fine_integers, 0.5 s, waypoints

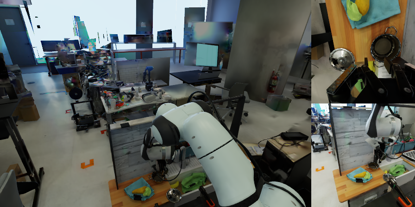R 609 14 108, 0 0 -100, 100 0 0, 40. Camera -129 317 997, 85 -30 -43, -33 -94 0
60851,1423,10844,-22195,-22231,27,3983

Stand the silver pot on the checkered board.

60766,2132,2625,-22200,-22221,21,4048
